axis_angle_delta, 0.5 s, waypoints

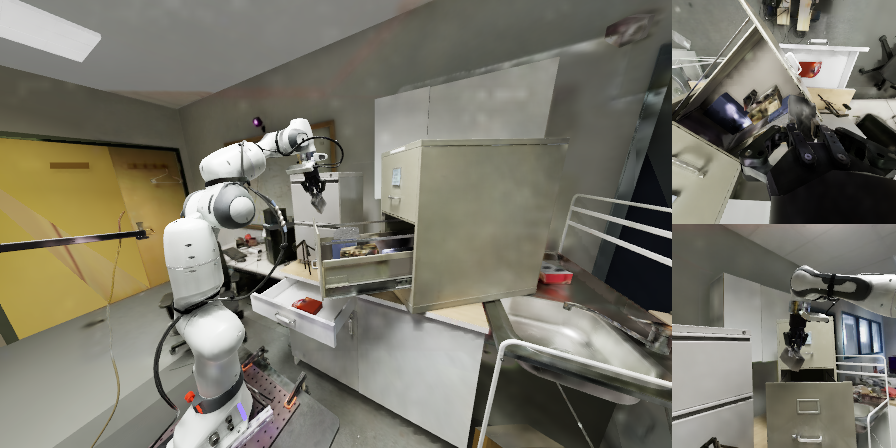R 561 33 550, 24 -1 -97, -8 100 -3, 32. Camera -172 -558 637, 81 54 -23, 54 -84 -4

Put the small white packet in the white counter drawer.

position: -3.0 21.8 -0.6; rotation: 0.38 -0.24 0.89 9.7; gripper: 0.0
